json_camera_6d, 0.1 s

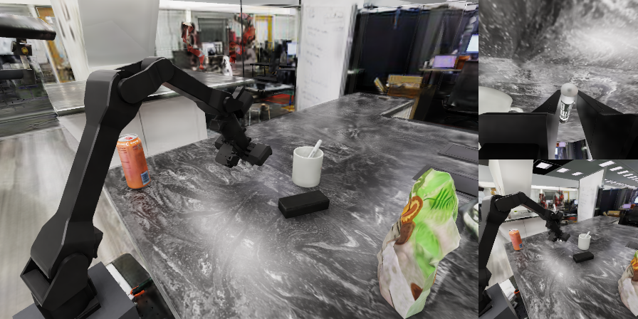R 35 7 747, 38 61 70, -71 -29 64, 14. Camera 388, -4 -89 -45
{"arm": {"position": [0.035, 0.007, 0.747], "rotation": [-0.589, 0.742, -0.321, -0.712, -0.288, 0.641], "gripper": 0.014}}

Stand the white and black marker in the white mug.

{"arm": {"position": [0.026, -0.006, 0.743], "rotation": [-0.592, 0.742, -0.314, -0.709, -0.294, 0.642], "gripper": 0.006}}
